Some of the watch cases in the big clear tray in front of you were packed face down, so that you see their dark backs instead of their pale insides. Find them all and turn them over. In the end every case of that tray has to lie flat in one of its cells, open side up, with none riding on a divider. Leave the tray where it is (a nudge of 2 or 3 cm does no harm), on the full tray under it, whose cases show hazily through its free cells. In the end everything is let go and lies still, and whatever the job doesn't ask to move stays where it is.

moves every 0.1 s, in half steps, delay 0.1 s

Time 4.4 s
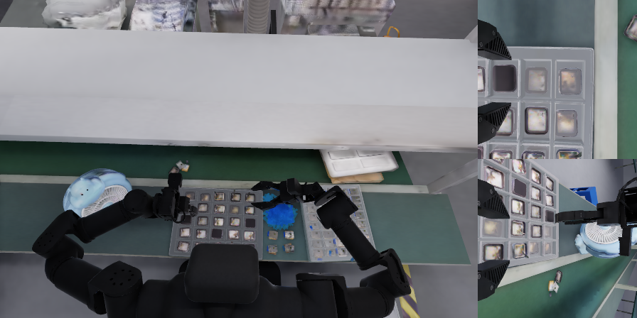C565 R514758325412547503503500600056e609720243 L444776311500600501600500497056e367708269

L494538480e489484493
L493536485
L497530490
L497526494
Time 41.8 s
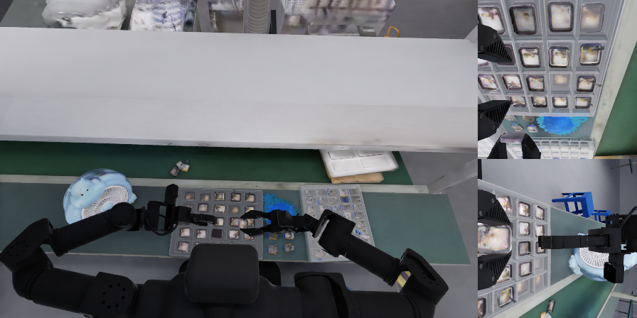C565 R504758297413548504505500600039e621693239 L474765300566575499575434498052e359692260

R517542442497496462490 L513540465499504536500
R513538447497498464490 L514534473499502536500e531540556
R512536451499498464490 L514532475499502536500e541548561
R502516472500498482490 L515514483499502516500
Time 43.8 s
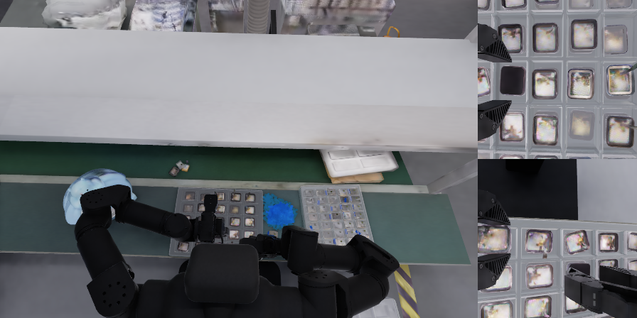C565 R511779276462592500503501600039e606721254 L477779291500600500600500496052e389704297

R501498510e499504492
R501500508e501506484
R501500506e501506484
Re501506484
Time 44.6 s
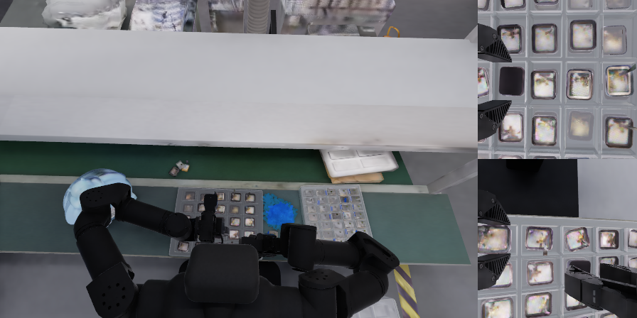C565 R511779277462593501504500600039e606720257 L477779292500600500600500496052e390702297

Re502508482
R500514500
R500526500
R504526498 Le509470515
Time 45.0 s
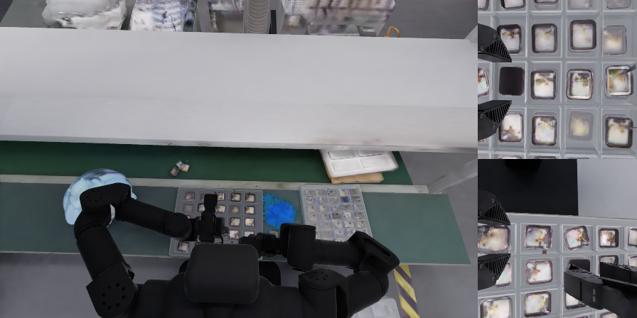C565 R510781278462593502504500600039e606720257 L477779292500600500600500496052e390701298

R506520497e515472511 Le514462519
R504510498500500500514e513472515 L496500504
R506504501500500498506
R507490505 Le513466515
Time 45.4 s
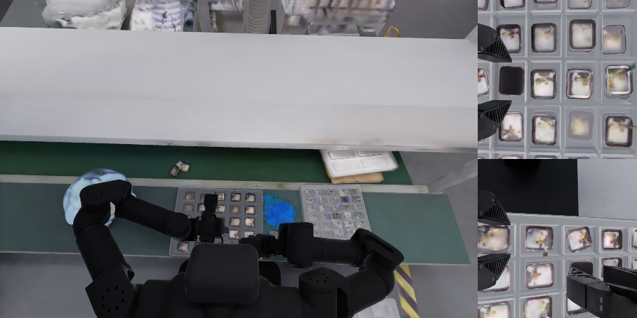C565 R510783277461592501503500600041e608715258 L478779292500600500600500496052e391697300

R509476509 Le516456519
R503458532503500508500e527444510 L496498504
R500448546503500516500e548408496
R517460551503502510500
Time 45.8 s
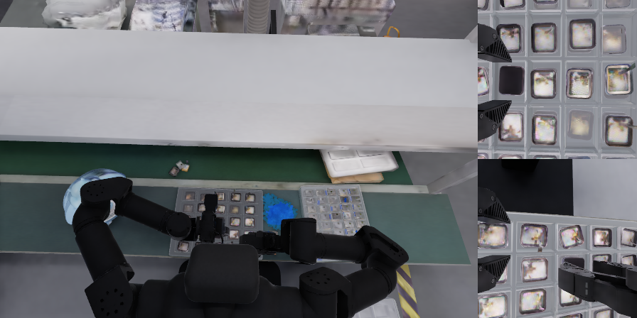C565 R509777280458591500503501600043e610711259 L478779292500600500600500496052e393693301

R513466555503502516513 Le513466513
R509466561502500524513 Le515464515
R519478555500502520509 L498500504
R517482555500502520500
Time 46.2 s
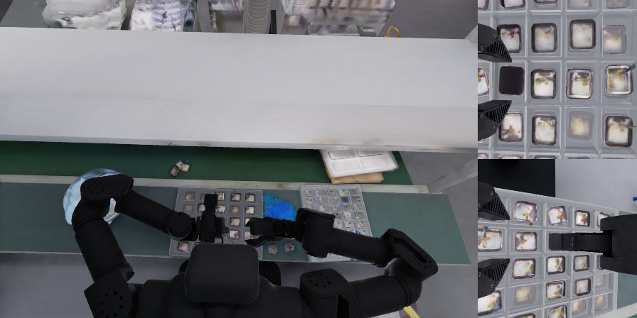C565 R510769292445584502503499600054e618696253 L478779292500600500600500496052e394690302

R513480561500502524500
R515484557500502520500
R515486557500502520500 Le509480507
R512482563500500524500 Le509480507
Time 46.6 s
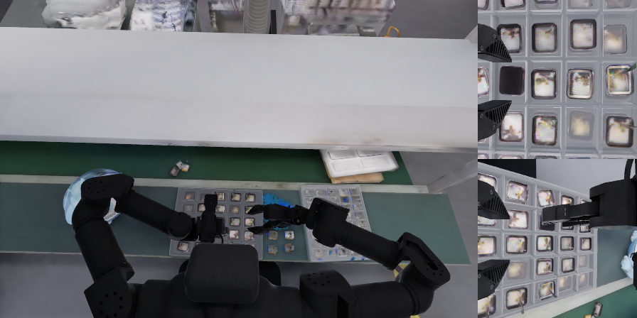C565 R511764303432573502503500600055e620691248 L478779292500600500600500496052e394689303

R515488559500502520500
R509490551500502520500
R504490544500500518500
R505494540499500514500
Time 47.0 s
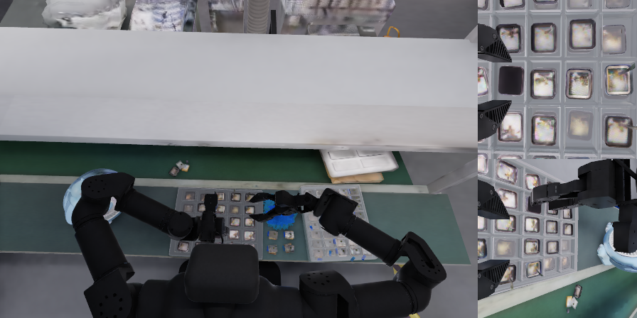C565 R513760315421562502503500600055e620693249 L478779292500600500600500496052e395687303

R503494532499500514500
R502494526501500510500
R501498516501500506500
R501496512501500508500e496518498
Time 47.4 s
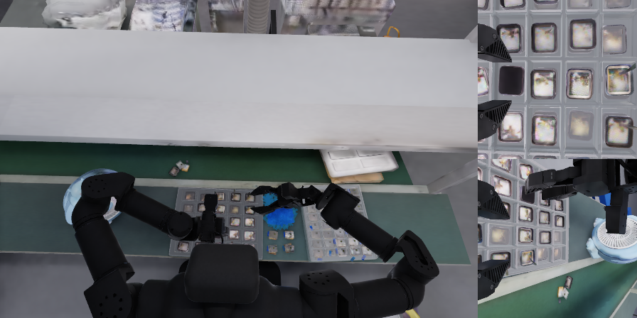C565 R514759321417555502503500600055e618697251 L478779292500600500600500496052e395687303

R501498512499500508500
R501502510499500506500
R501498508501500506500
R501498508501500508500
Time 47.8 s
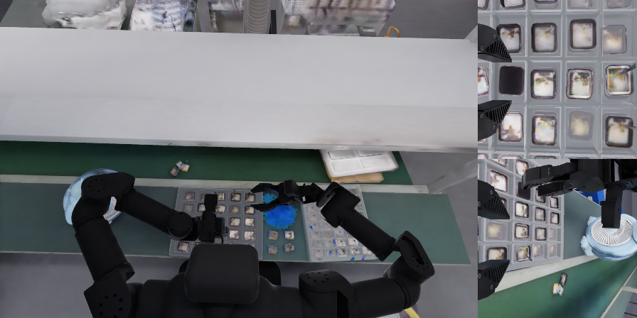C565 R514758324414551502503500600055e617700251 L478779292500600500600500496052e395687304

R501498508499500508500
R501500506
hold
hold
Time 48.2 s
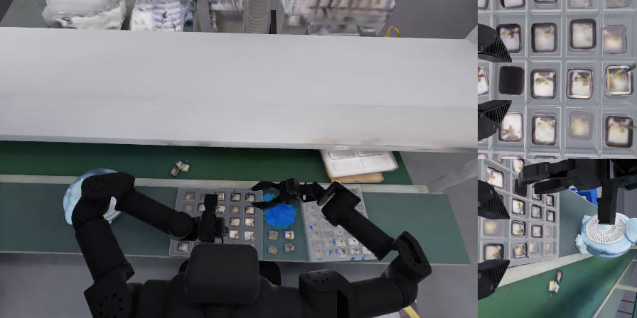C565 R514758325412548503503500600055e617701252 L478779292500600500600500496052e395687304

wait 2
L498514502500504500500
L498528502500510500500
L496530502500506502500
L496524500
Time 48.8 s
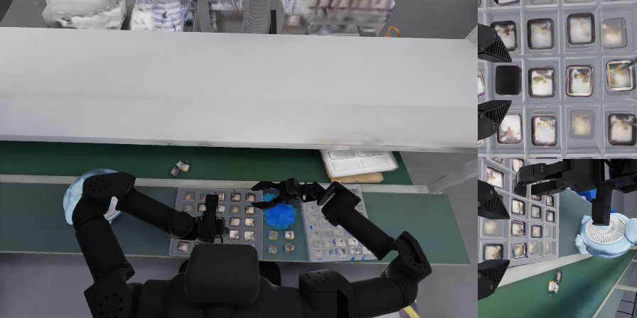C565 R514757325412547502503500600055e617701252 L478782292500600500600500492052e396687304

L498520500
L498518502
L498514500500498500494
L498514500500496500494
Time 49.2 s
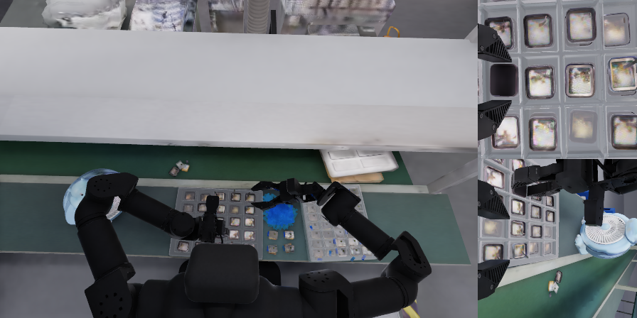C565 R514757325412547502503500600055e617701252 L478785292500600501600500492051e396689304

L496512498498498500489
L496508498498500502492
R502498500501500506500 L496500498498500502494
R502496500501500510500 L496494498498498502494
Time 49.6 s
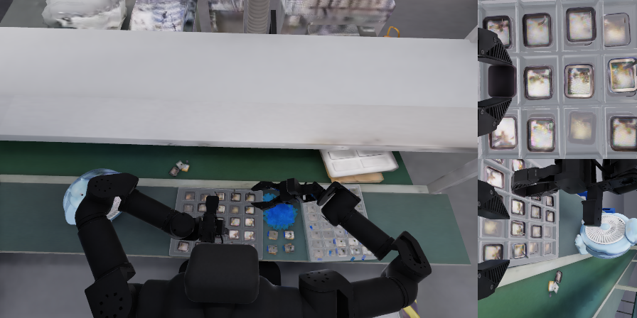C565 R514757325412547502503500600055e617701252 L478786293500600501600500493045e396689304

R508492499499500514500 L498476500499498490494
R508486497499500516500 L500458504500500480504
R510484497499502516500 L503450510499500470500
R507478493499500516500 L507448513499500464500
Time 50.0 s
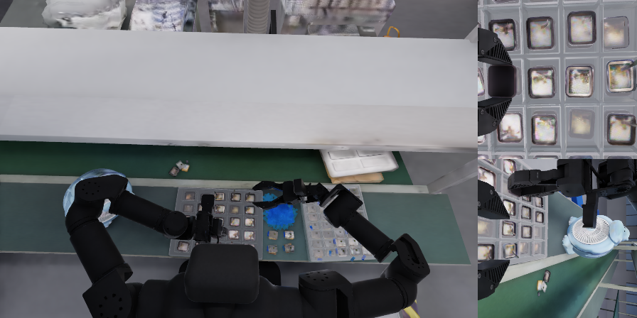C565 R515754325407537502502500600055e617702251 L478781292510599499599490493045e388687299

R505478492499500516500 L504450518499498464500
R503478494501500516500 L504452520499498462500
R501478492501500516500 L504452522499498462500
R497478492500502518500 L502456526501496464500
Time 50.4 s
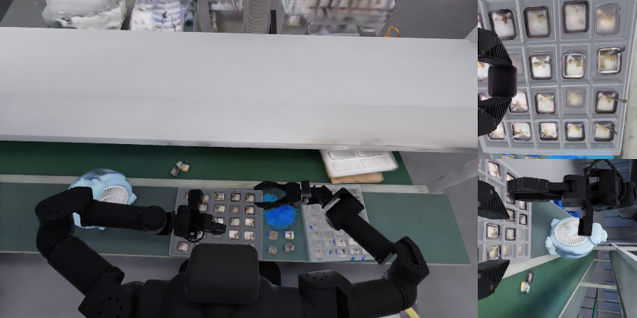C565 R516749324403525502502499600055e617703249 L480771294538593497592462493045e372684285

R491478491500500518500 L505456530501498464500e456514432
R489480489499500516500 L503458530499498464500
R487480489500500518500 L503460534499496464500
R485480489500500518500 L505462532499498464500
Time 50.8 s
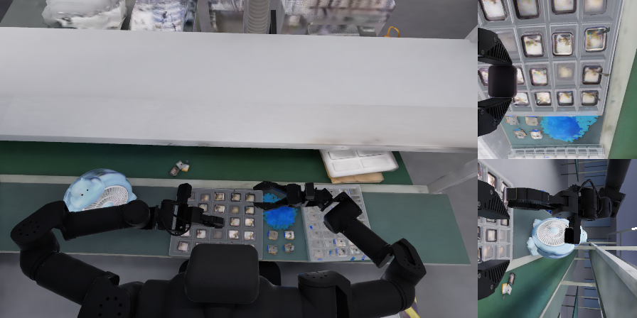C565 R514743322401512503503499600055e616706249 L482761299562578497578438495045e363686272

R481484490500500518500 L505464534499498464500
R481484492499500516500 L503466536497498464500
R479486492499500516500 L505468536497498464500
R477486492500500518500e481538494 L507470538499496466500
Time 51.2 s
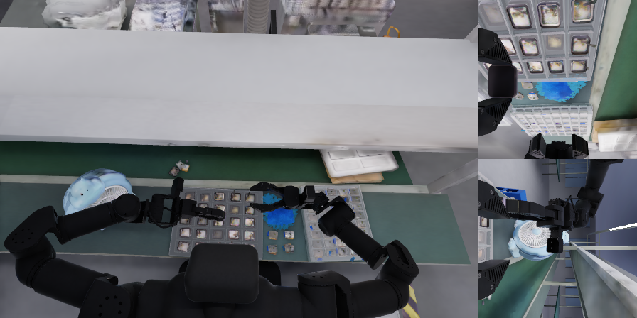C565 R510739320400499503503499600055e614711248 L484752305582558496557418496045e361687268

R475490492500498518500e477544494 L509472535499498466500
R475490494500500518500 L511472533497500464500
R474490496500502518500 L513476535497498464500
R474494496500500518500 L515478535497498464500e516528527
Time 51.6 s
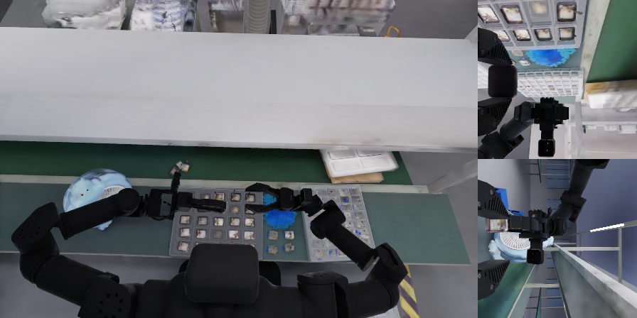C565 R506736319401486502503499600055e609718248 L487744312594533496533405498045e363689270

R472496496500500518500 L517482529497498464500e521534528
R472498498500500518500 L516486525497498466500
R482500498499500510500 L509498513498500482500
R484502499499500508500 L509500509498500480500
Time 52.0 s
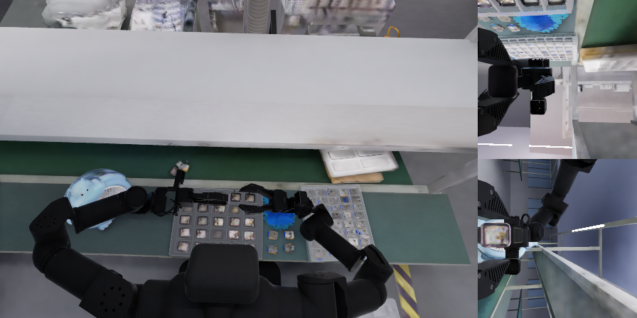C565 R500735318404474502503500600055e604726248 L491739317600508496508400499045e367695276

R482500500501500508500 L511494509500498472500
R482500498501500506500 L508504505498498480500
R486502499 L504506504499500488500
R486502499 L502502502499500490500
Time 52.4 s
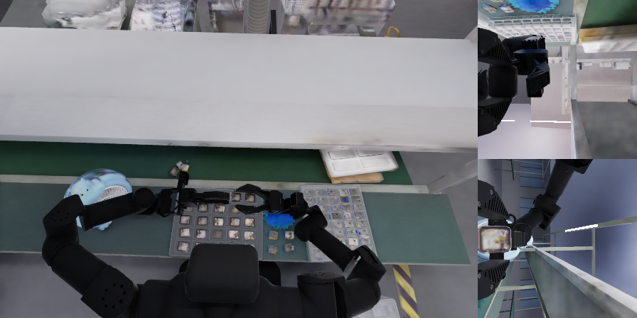C565 R497735318405470503503499600055e600730248 L493738318600492497492400500045e371699280

R486502499 L502502502499500490500
R488500499 L502504502499500492500
R488500499 L502504502499498494500
R490500499
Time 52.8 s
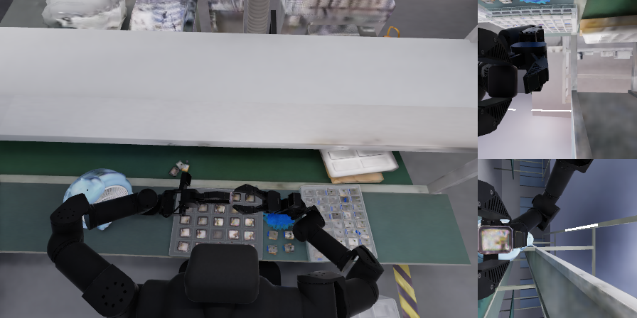C565 R495736318405469503503499600055e599731249 L494738318599485497485401501045e372701281

R488500501
R492500501
hold
hold
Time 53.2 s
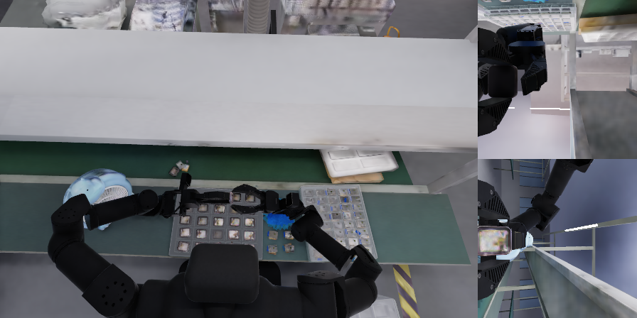C565 R494735318405469503503499600055e599731249 L494738318599485497485401501045e373701281

hold
R498502500500500500476
R498502500500500500476
R498500500500500500482
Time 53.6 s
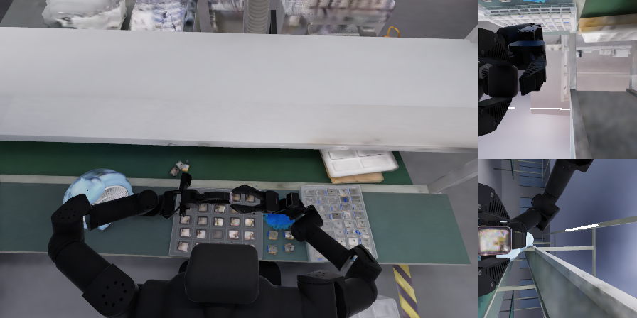C565 R494736318405469503503500600044e599731249 L494738318599485497485401501045e373701281

R500498498500498500493
R500500498500498500493 L498500502500500500516
R500500498500500500493 L498500502500500500516
R500504500499500492490 L488502501501500510513
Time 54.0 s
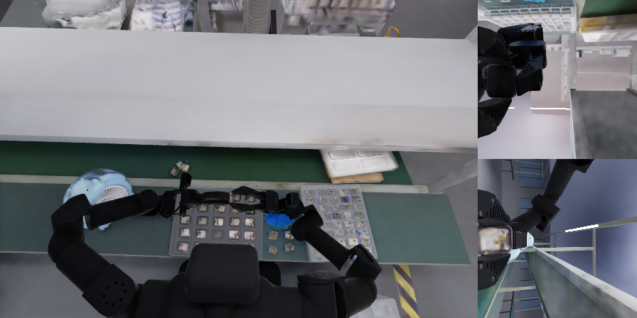C565 R493736318405469502503500600039e599731249 L494738318599485497485401501052e372701281

R502506500499500484490 L480504500500502520505
R506512495500500476490 L456506504501500530500
R505518492501500470490 L438510501503500536500
R501526486499500468490 L428512504503500536500
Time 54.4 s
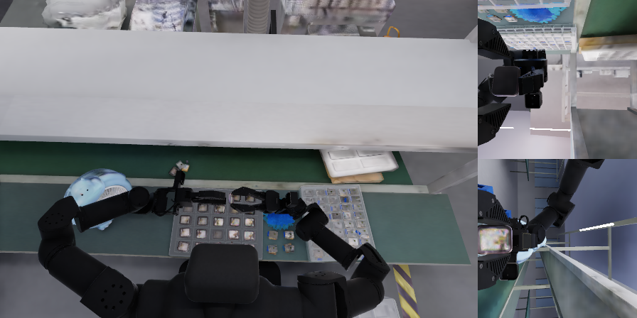C565 R493738318402482503503500600039e604726249 L487741318600502497502400501060e368696276

R494528480499500470490 L432512502501500536500
R488532473499498470490 L432514504503500536500
R485534471499498468490 L432512504503500536500
R483532469499500468490 L430514506503500538500
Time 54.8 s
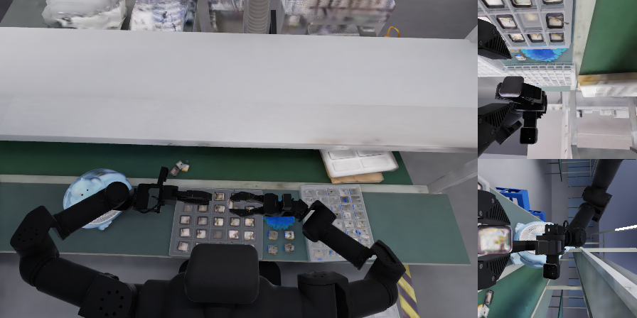C565 R492746314400505503503500600039e610717249 L473745318596529496529404500060e361690267

R481530470499500470490 L430514506503500538500
R479530468499498470490 L430516508503498536500
R479530470499498470490 L430518508503498536500
R479528470499500470490 L430522506503500538500
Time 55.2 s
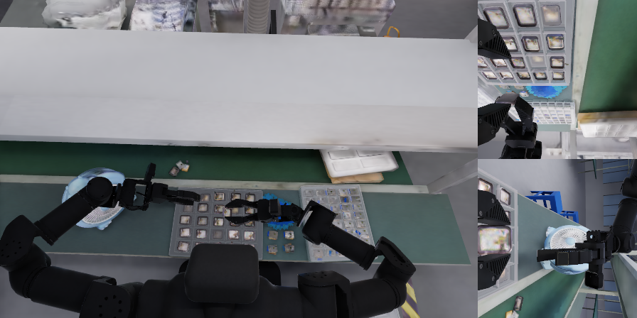C565 R488753308404528503503501600039e613711249 L459749319584555497555416498060e359686261

R479528472499500470490 L432522506503500538500
R477526470501498470490e489516513 L436524508501498536500
R475526472501498470490e480528520 L440526505501500536500
R471522472500498472490 L446528503503500536500
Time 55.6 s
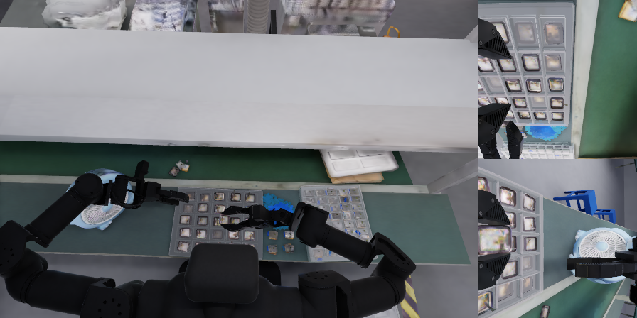C565 R484762302414550503504501600039e612712252 L445755320565576497576435498060e358685258

R474524474500498472490 L454526504503500536500
R474526474500498472490 L466528501501500536500
R474528474502498472490 L474530500501500538500
R479510484501498484490 L490518497500502522500e503510510
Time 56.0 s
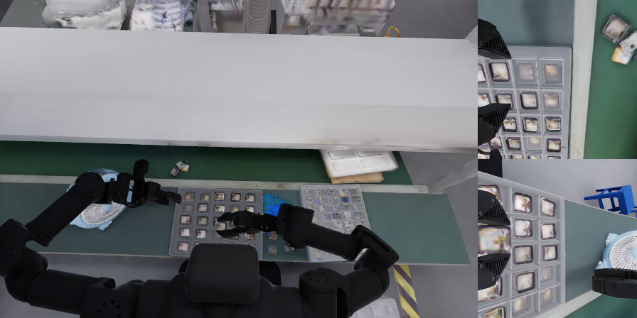C565 R480769297427569503504501600039e604719260 L435762321541591499591459498060e358685259

R483510485501498486490 L500512496499502516500e505512512
R489522491500500482490 L494518499500500522500
R482518483499498484490 L500518496500502522500
R489508493499500490490 L502510496501502512500
